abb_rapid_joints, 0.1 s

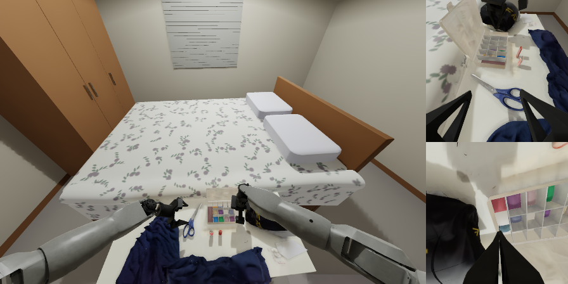R joints -34 -32 67 85 57 28 72, 512 -91 61, 6 -1 -100, 20 98 0, 1. L joints 30 60 -71 -87 31 -6 40, 468 210 103, 11 -78 -62, -99 -14 0, 89. Torso joints -171. Base. Camera 157 61 879, 77 0 -64, -1 -100 0
T_ROB_R: MoveAbsJ [-33.8,-32.3,66.5,85.4,56.9,27.8,71.7], vmax, fine, tool0;
T_ROB_R: g_MoveTo 0.7;
T_ROB_L: MoveAbsJ [30.5,59.8,-70.6,-87.3,31.5,-6.4,40.1], vmax, fine, tool0;
T_ROB_L: g_MoveTo 89.4;
Set_torso [-171.4];
Set_base [0.0,0.0,0.0];

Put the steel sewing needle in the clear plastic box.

T_ROB_R: MoveAbsJ [-33.7,-32.2,66.5,85.4,57.1,27.8,71.7], vmax, fine, tool0;
T_ROB_R: g_MoveTo 0.5;
T_ROB_L: g_MoveTo 90.0;
